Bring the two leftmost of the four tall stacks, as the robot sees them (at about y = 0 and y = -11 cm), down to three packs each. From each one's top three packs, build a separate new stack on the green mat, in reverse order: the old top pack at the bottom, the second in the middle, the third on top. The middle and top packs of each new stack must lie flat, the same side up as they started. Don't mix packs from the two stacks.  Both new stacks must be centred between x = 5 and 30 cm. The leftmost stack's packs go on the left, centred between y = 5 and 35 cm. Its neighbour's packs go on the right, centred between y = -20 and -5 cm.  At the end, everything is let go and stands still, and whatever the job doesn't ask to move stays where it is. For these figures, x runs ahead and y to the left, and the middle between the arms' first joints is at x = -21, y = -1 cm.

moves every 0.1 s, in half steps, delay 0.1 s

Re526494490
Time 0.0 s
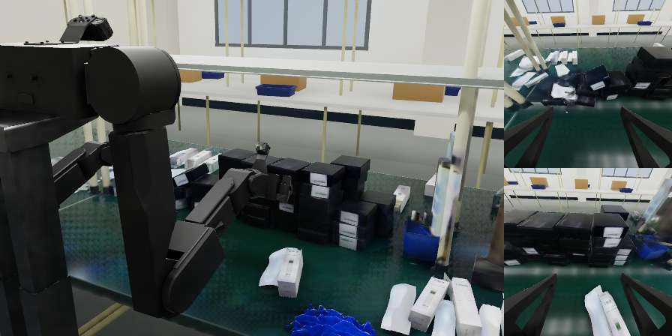C518 R519605533548537580586497450099e470613426 L416602592545536582587502451099e348614496

Re555484480
Re576478472
Re577474477
Re573472483
R499498503e572470489
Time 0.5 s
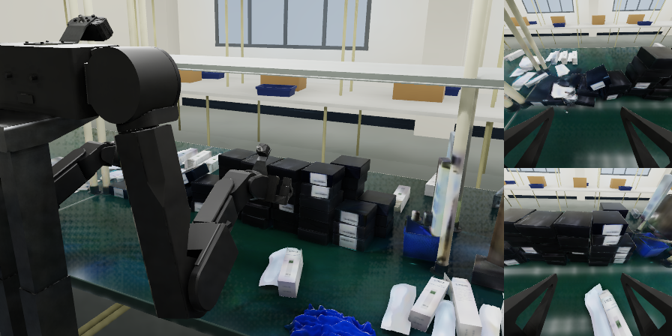C518 R519606533548538579586498448099e481609422 L416602592545536582587502451099e348614496

R499496505e583464492
R503498501e588458493
Re589454495
Re587450499
Re587448503
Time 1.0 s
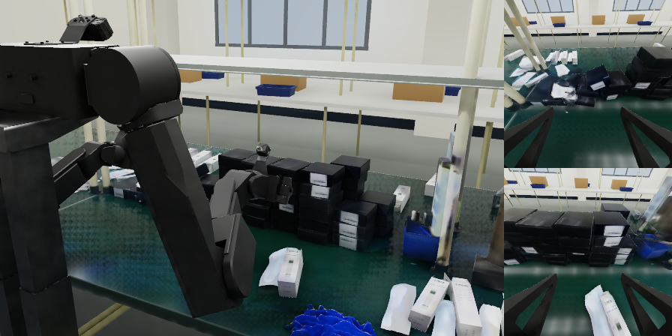C518 R519606534547538579586497450099e496603421 L416602592545536582587502451099e348614496

R502500496e586444509
R503502494e583442512
R503504494e581440516
R502506492e579438521
R505506493e574438524
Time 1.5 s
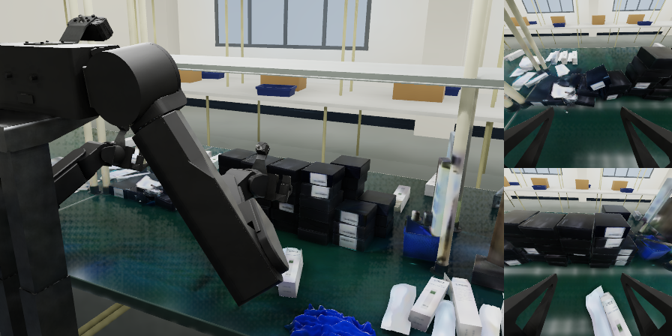C518 R518605534547537580587498450099e511594423 L416602592545536582587502451099e348614496

R507506492
R507506492
R507508492
R506506494
R507500496
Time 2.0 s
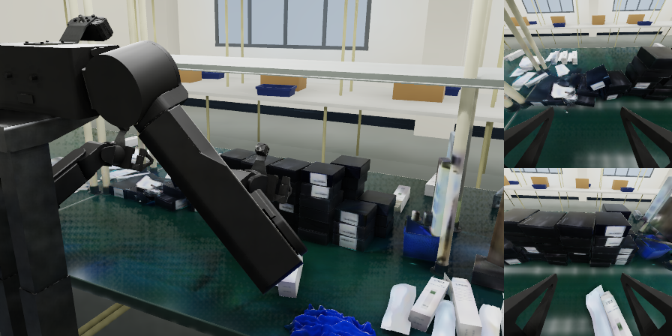C518 R518606534547538580587497450099e518588425 L416602592545536582587502451099e348614496

R503500498
hold
hold
L529496502497508502460
L557494502496518505460
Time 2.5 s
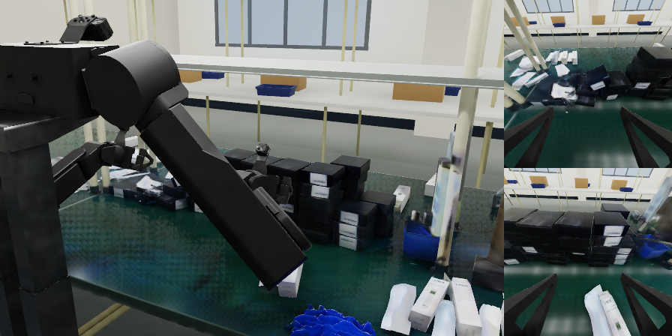C518 R519606533548538579586497450099e519587426 L416603591545537581587502450092e349613497

L578484508498524504463
L578492508494524506484
L572498509493522508500
L572498509493522508500
L572496509493522508500
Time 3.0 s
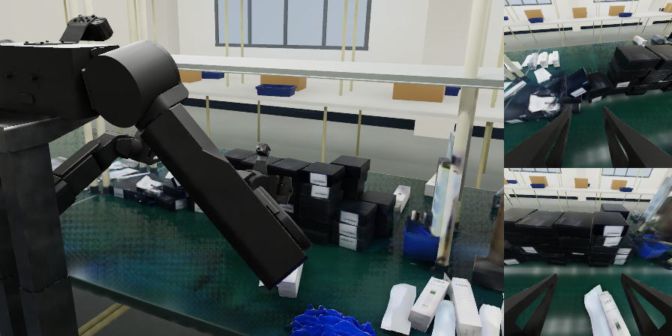C518 R519606533548538579586497450099e519587426 L434599592558542569576503435047e355613509

L572498509493522508500
L574498508494522506500
L575500510492524507500
L576500507491524508500
L575498510493522508500
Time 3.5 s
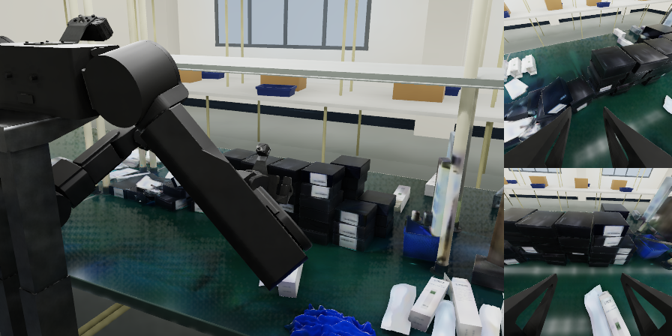C518 R519606533548538579586497450099e519587426 L452597593569549554560503420047e364609523

L571498508494520506500
L564502503492518507500
L555504499493514504500
L546502499495512503500
L538504499495510503500
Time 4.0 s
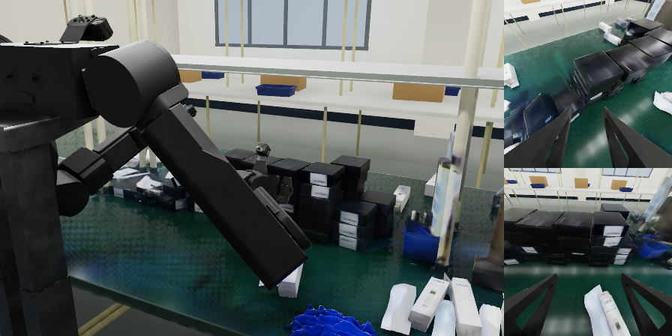C518 R519606533548538579586497450099e519587426 L465596594573554541548503412047e372604534

L534502499495508503500
L530500496494508501500
L526502497496506500500
L522502499498506501500
L524502498497506502500
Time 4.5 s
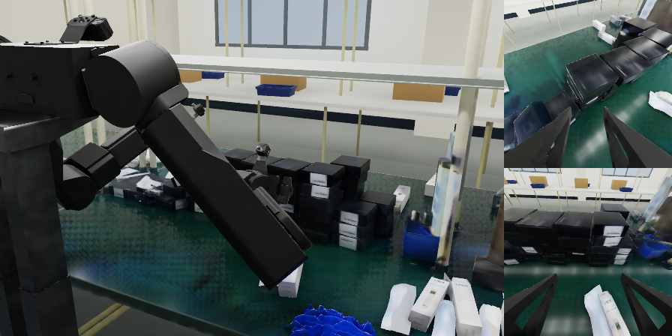C518 R519606533548538579586497450099e519587426 L471596594574556536543502410047e376602538

L524500498497506502500
L521498497
L516500496
L511502496
L509502495
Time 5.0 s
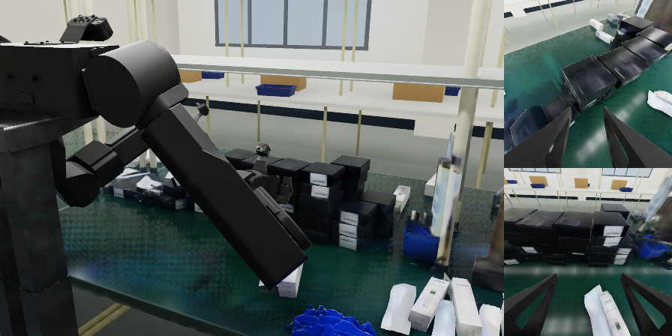C518 R519606533548538579586497450099e519587426 L473596595575557534540502409047e377600540

L509500495
L509500495
L507500496
L504500500
hold
hold
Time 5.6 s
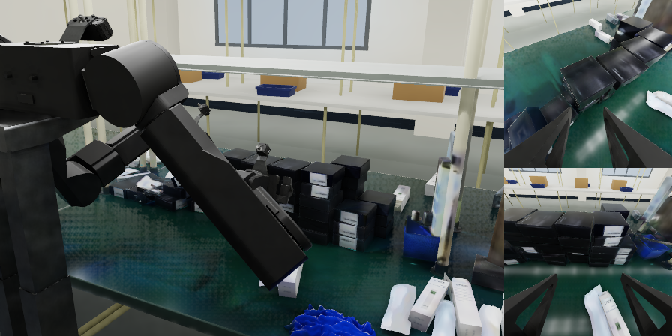C518 R519606533548538579586497450099e519587426 L474596594575558533540501408047e378600540

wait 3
L504528507
L506556515
L501566525
L496558533497496506500
L493532541500496504500
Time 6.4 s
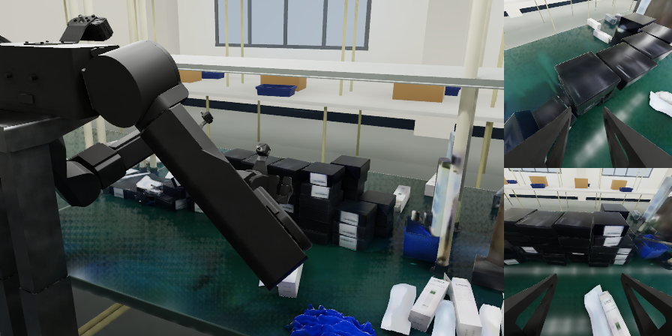C518 R519606533548538579586497450099e519587426 L477603596576556532539499408047e378600540

L494510545
L493502548
L489506550
L484510553500496504500
L482512554500496504500
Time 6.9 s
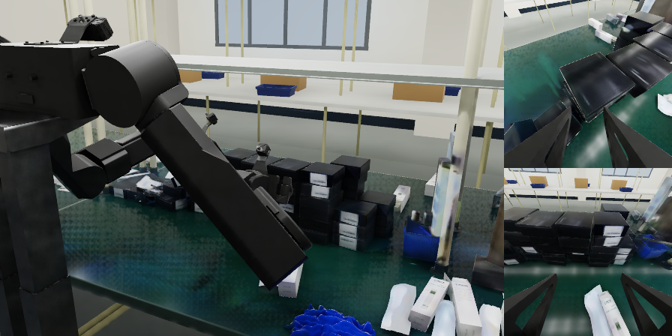C518 R519606533548538579586497450099e519587426 L480604603577556531537500407047e381596545

L482512557500494504500
L482512557500494504500
L483510547500496504500
L481510539500496504500
L472496523
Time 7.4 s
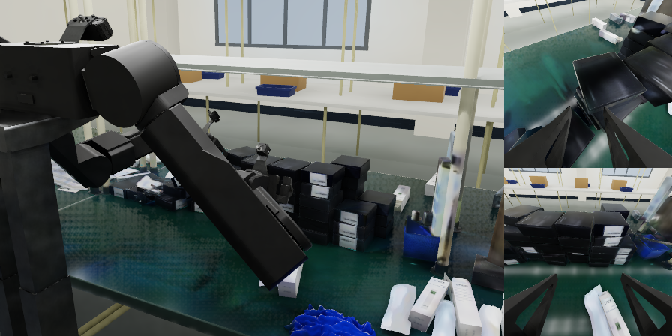C518 R519606533548538579586497450099e519587426 L481604612576556531538500407047e383591551

L465482511
L474464503496486498540
L488446500492478491540
L509458479489478488539
L531468462490482487519
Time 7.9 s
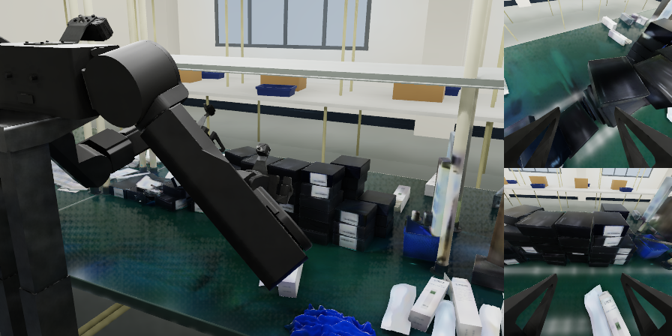C518 R519606533548538579586497450099e519587426 L477599614572559537549495413086e383591550

L528476461493486488508
L508486482497490495500
L496490493498490497500
L499490494498488497500e500506493
L505490485497490495500e502506492
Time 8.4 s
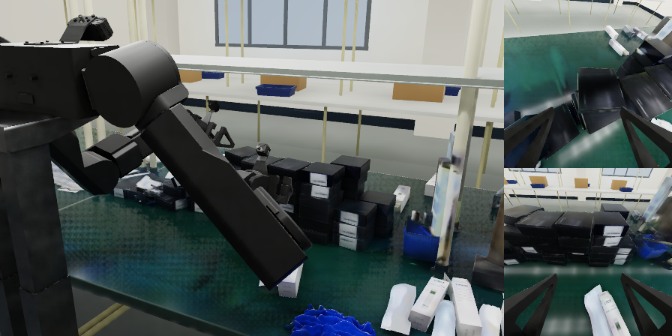C518 R519606533548538579586497450099e519587426 L482595609571557541558485420099e390595544

L506494483
L505496485
L508500486
L505500488
L503502489e491500505
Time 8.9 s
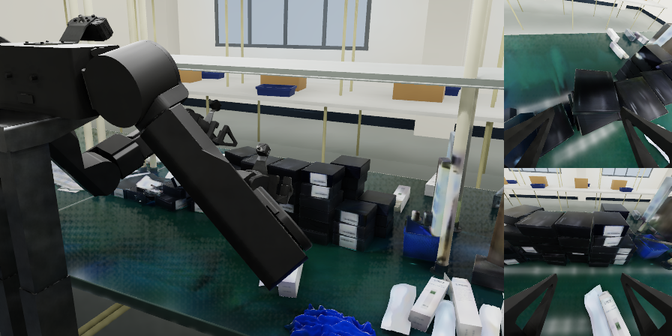C518 R519606533548538579586497450099e519587426 L484595607571557542560483422099e391595543

L500502493e488498507
L497500495
L484498509
L484496512
L484496512
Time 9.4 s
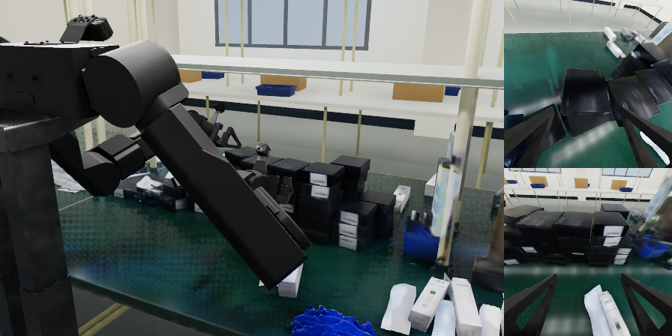C518 R519606533548538579586497450099e519587426 L488595603572557540558482421099e392595543

L482496513
L481498511
L486498508
L494500501
hold
hold
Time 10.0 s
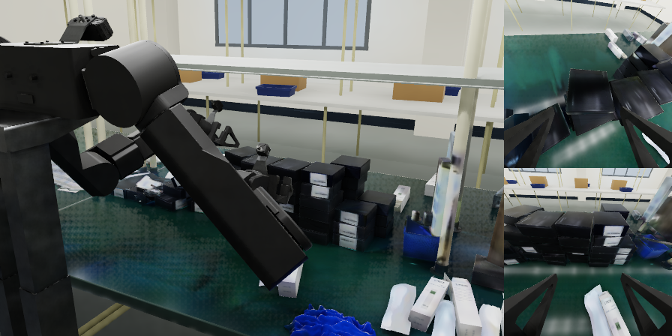C518 R519606533548538579586497450099e519587426 L486595604571556542559483421099e390595543

hold
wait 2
L504512507500496500500
L508524514500492500500
L514534513498492504500
L518542508496494505500
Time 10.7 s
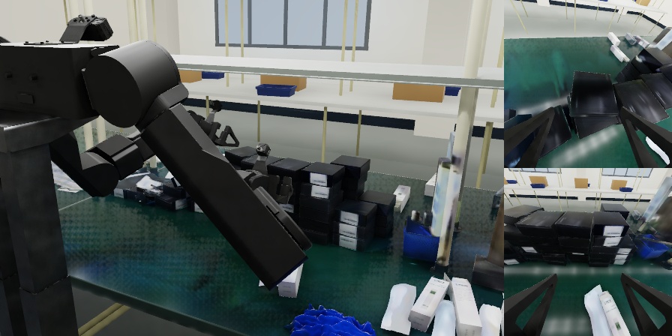C518 R519606533548538579586497450099e519587426 L485596607570555546562484423099e390595543

L527528498
L529520490496500500500e512488509
L525510488e509488511
L521504488
L511502496
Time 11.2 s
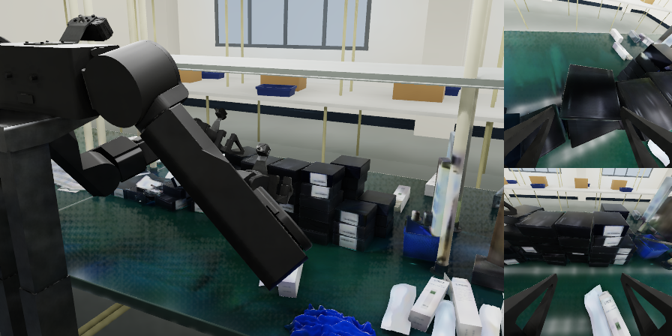C518 R519606533548538579586497450099e519587426 L489601605569556546564482425099e392594543

L513502495
L514502492
L514502492e503490510
L516502488499500503500e502490512
L518500487502504503500
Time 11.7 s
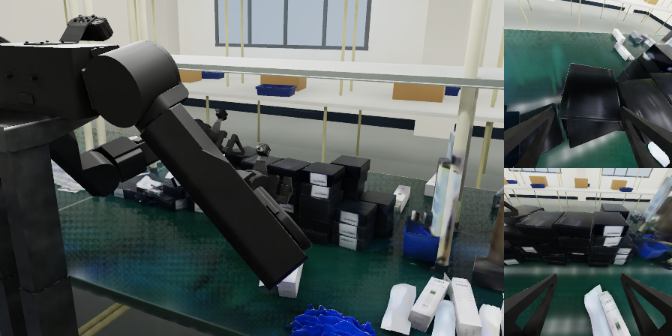C518 R519606533548538579586497450099e519587426 L490602604568556547565482426099e392594544

L509500499508500507500
L510502497509500508500
L513504495509500508500
L511504496510500510500
L510506497510500510500e503486517
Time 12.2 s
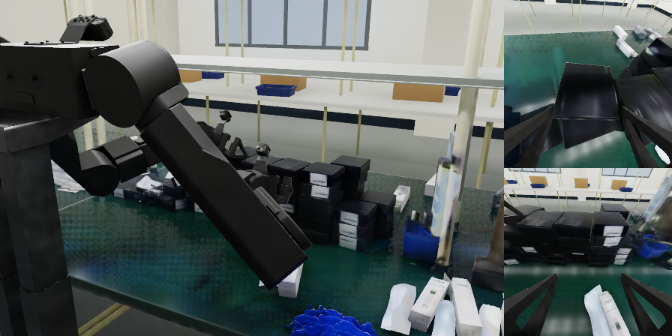C518 R519606533548538579586497450099e519587426 L491603603565557551566491426099e393593544

L509506499510500510500e502484520
L504508507508502509500
L499508514504502507500
L497510515
L496514516
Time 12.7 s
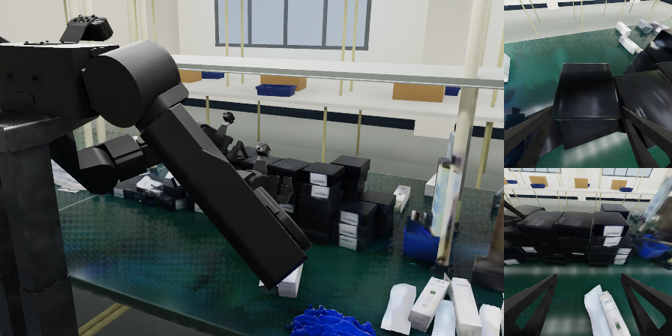C518 R519606533548538579586497450099e519587426 L492604603562557554566498425099e392592546

L497516515
L498516513
L498516513
L501516513e500486516
L502514511e500486516
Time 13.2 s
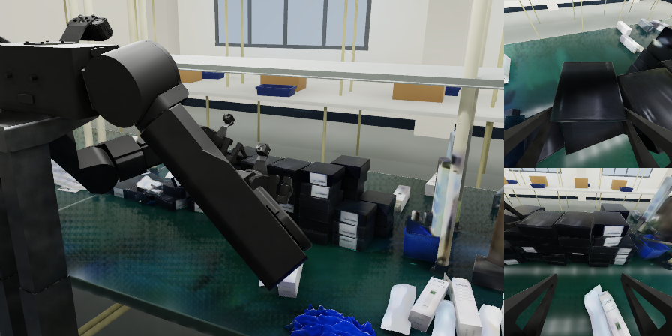C518 R519606533548538579586497450099e519587426 L492605604562556554566499425099e392591547

L497508511
L497504511
L499504510
L499504510
L499504510
L500502507
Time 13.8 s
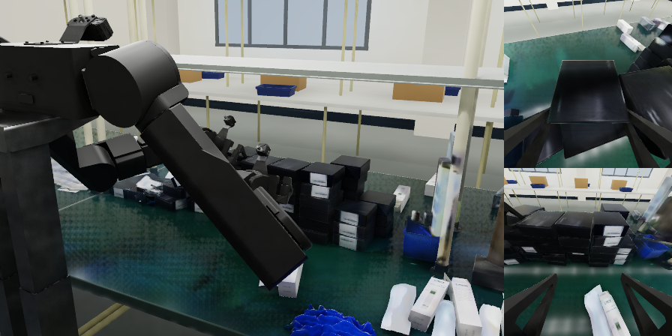C518 R519606533548538579586497450099e519587426 L492606605562557554566500425099e392590548

L499502505
L498504504
L498502501
hold
hold
L498500501500500500481
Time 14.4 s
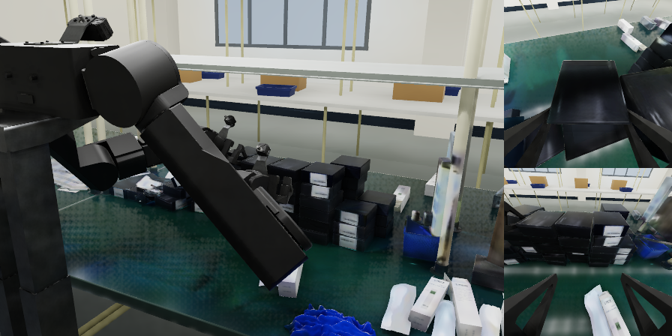C518 R519606533548538579586497450099e519587426 L492607605561557554566500425099e392589549

L498498501500500500481
L487480505500494500485
L477460508500488500485
L463442503502484499485
L454426496506484494490
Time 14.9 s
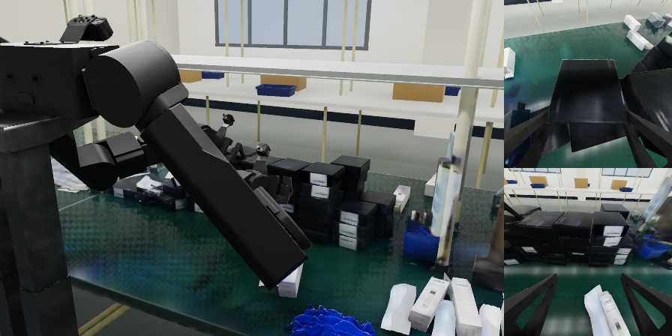C518 R519606533548538579586497450099e519587426 L488606607555561557571501430096e392590549

L480432489507494489490
L482448469507502489490
L466464453505502493490
L447468447508502493490
L466476462506504494490
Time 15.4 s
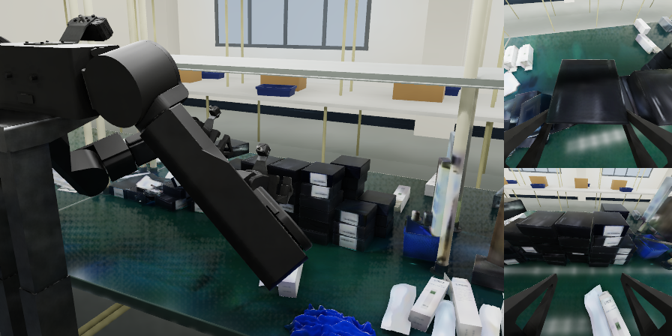C518 R519606533548538579586497450099e519587426 L477600603551561561576501435096e384593547

L471468461507504492490
L467458454506502490490
L453462442507502492490
L466474457506502494490
L466474457507504492490
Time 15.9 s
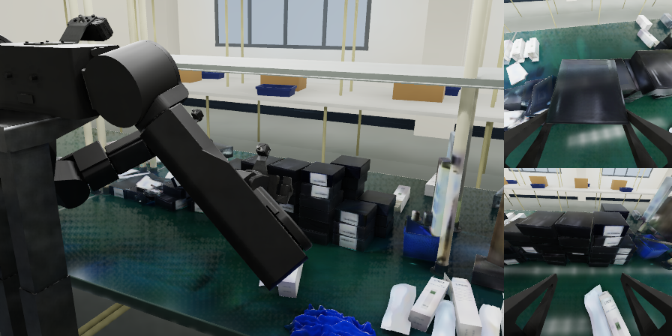C518 R519606533548538579586497450099e519587426 L464601595550561561577501437096e373599542

L461468453507502492490
L448466445507502492490
L468474456505504493490
R494496513497504499460 L467482459505502493490
R485494527495510499460 L460486458508500493490
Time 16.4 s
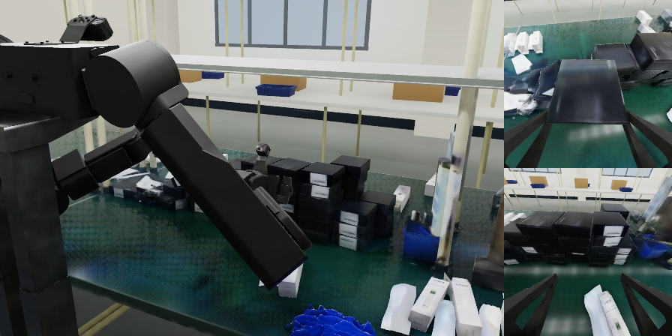C518 R519606533549538579586496449092e519587427 L453602586549561562578501437096e362603535

R475488542497510499460 L448492449508502493490
R472498535499504503471 L464494461503502494490
R477504536495510499487 L474504471503502494490
R479502544490518494500 L477510476507504492490
R461496569492516498500 L463530471503502494490
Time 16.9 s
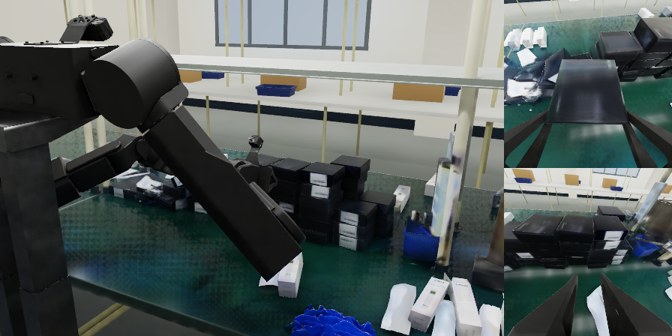C518 R516602539557540572580492440035e517590440 L444607580550559564578501438096e352606528

R468502548496508500500 L469526474
R476506543493510500500 L484524484
R482506540487518498500 L493526495505502493490
R467494567491518496500 L480556493
R468498553495512499500 L479554491
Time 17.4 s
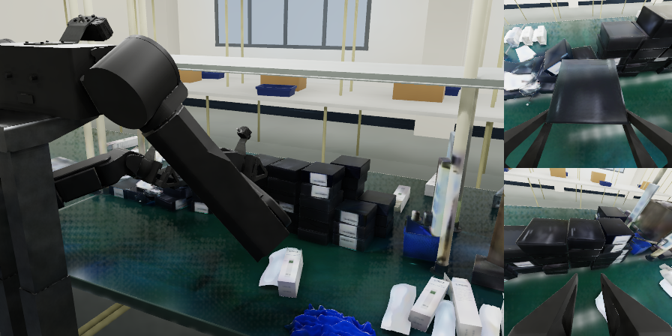C518 R509599550567543561571487431035e512592460 L438617577552556564578500437096e343607521

R476506543492512498500 L483550494
R482504540488518495500e440520553 L490540499503500494490
R475498553491518496500e423526558 L485548497
R470502547493514504500 L483550494
R485510530491512501500 L487540494
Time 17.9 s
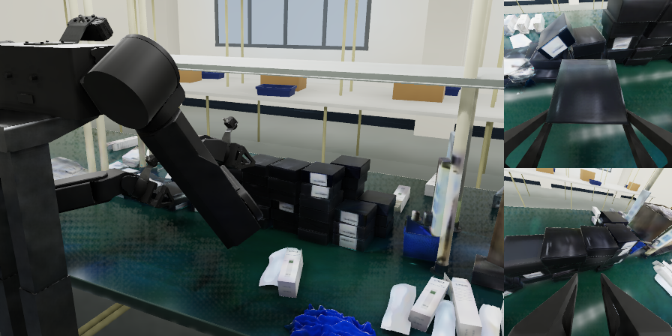C518 R501597562574544551563482424035e499595476 L434632576551557564578500437096e339607516

R501502522494512497500e449518520 L492524498
R497500523495508499500e441524513 L498510501
R479510516496506505500 L497508499
R483524507492506502500 L498506497
R494522506491506501500e453520502 L499504498
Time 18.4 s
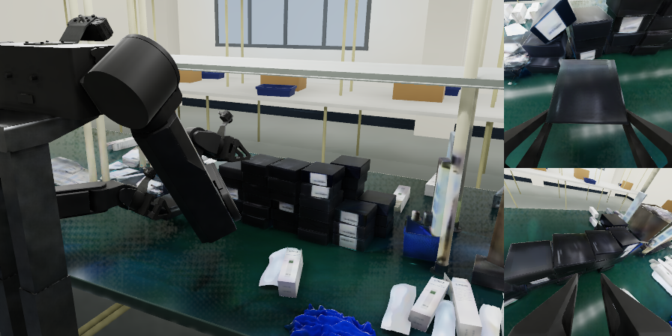C518 R499594567578543545557479421035e488598483 L432640575551558564578501437096e337607514

R493516508494506501500e445522501 L498506497
R481520506495506507500 L499504498
R485518506493502504500 L499504498
R497516502494502501500 L502496499
R498512501e477510500 L503490498
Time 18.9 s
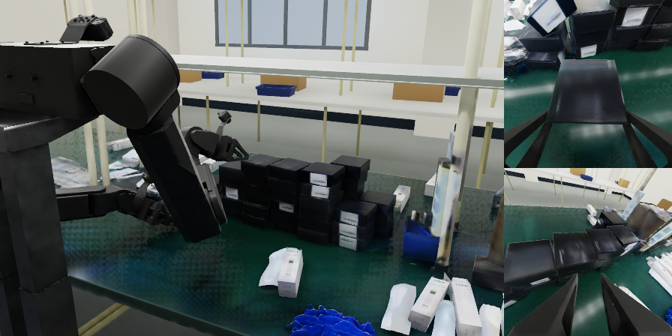C518 R499595569579544541555477419035e482600484 L430643575550558564578501437096e337607514

R497512502e476510498 L505488497
R490518499 L506486499
R491520496 L506486499
R494518497 L506486499
R495512499 L505488497
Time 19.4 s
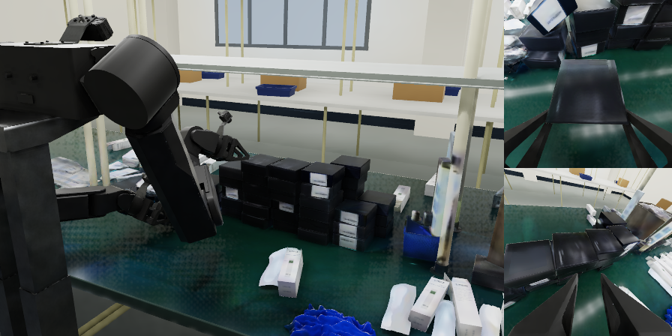C518 R499595569580545541554477419035e480600484 L430644575550559564578501437096e337607513

R496506500 L507488496
L508488498
L506490499
L503494498
L502496499
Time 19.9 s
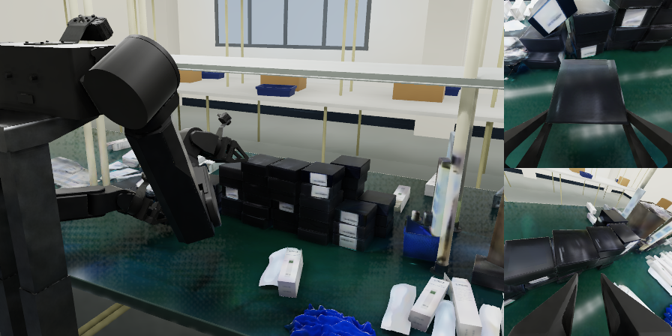C518 R498596569580545540554476419035e479601484 L430643575551558564578500437096e337607513

hold
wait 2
R495526512500496500492 L500518500
R491550521500490500492 L500536500
R495558524497494502500 L496556500
R500546523 L492568498495498507490
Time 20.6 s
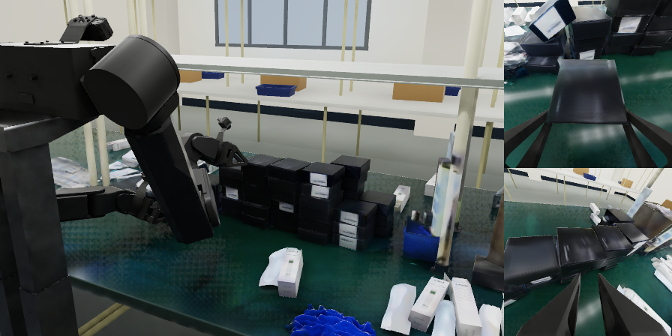C518 R498601572578545543557476421027e478601484 L431643575553555565577500437096e337607513

R502520531 L497556495496498505490
R505502536 L499544494495500503490
R509484543e520464544 L500534493
R510482542e524462546 L500528496
R510482542500498493500 L502522496498498504514
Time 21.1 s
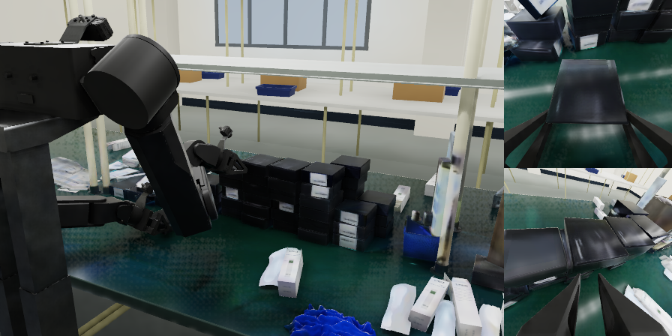C518 R497607579577547543558476422027e477598489 L430652575552557564577500437096e338608512

R514492536 L502518496498498504505
R510494538 L503512494
R510492538 L499510494
R513492531e514464536 L494506490
R513492523e520466530 L489498485
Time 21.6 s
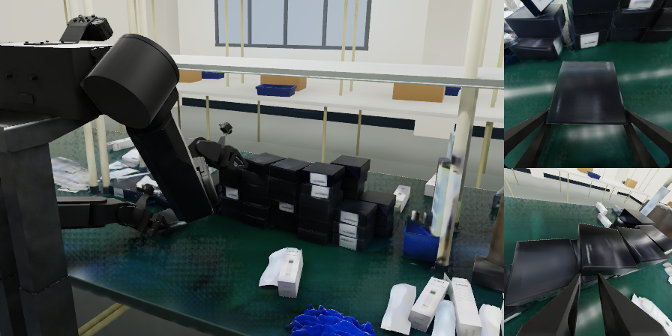C518 R498607588577547543558476422027e477592497 L430652575552557564578500437099e338608512

R506470510 L483488482
R501460495 L478488478
R510442497505504504540 L477468483
R521430504507506512540 L479450491
R526432513509506511540e541460523 L494430501
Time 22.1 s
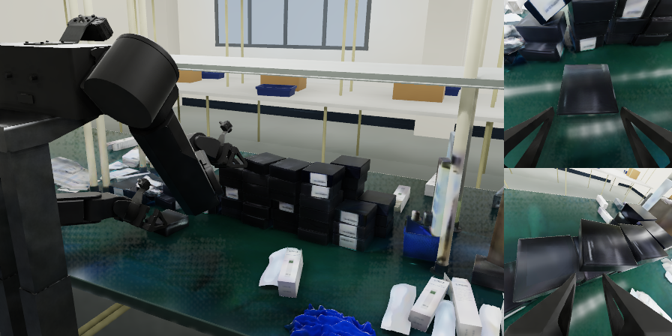C518 R497605587576552539558475422051e479589500 L428645571552558563578499438099e335607510

R529448514509506511539e537462520 L503428505
R526468508504504507527 L506442506
R519478501504502502512 L509440511
R517480497 L509440516
R519478496 L512440516
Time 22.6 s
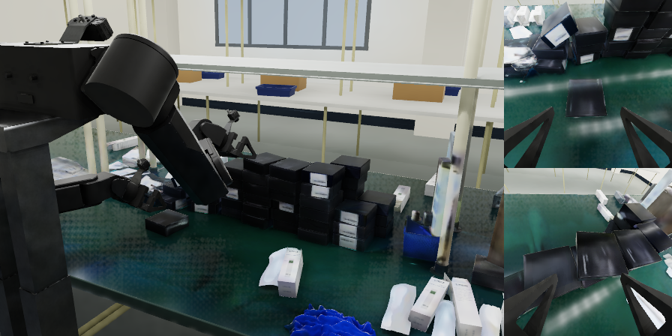C518 R500600589573558537557480420099e483584503 L429630571551559563578498438099e334607512

R517476497 L511450515
R512478500 L506464510e510502510
R511478503 L505474509e510502506
R511480503e518486503 L505480509
R510480501e521484504 L508482507
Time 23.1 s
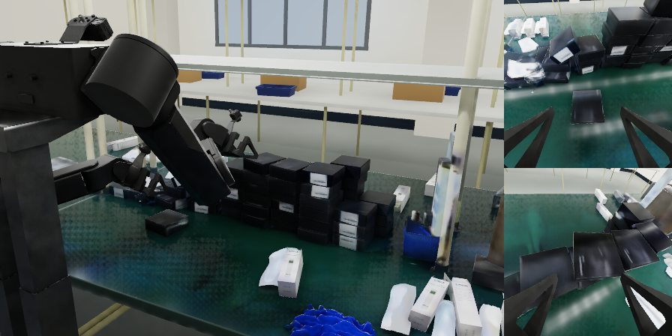C518 R501599588572558537557481420099e485584502 L430619574551558564578500437099e336606516

R511476503 L509484504
R512476505 L508488502
R505482504 L508488502
R503492501 L509488504
L509490504
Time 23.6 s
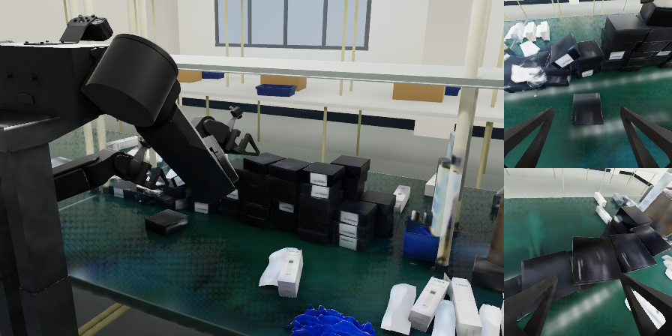C518 R502597588573557538556481420099e487582503 L431615574551558564578500437099e337606518

L506496503
L504502500
L504506500
L503506501
L503508501
L503506501
L503506501
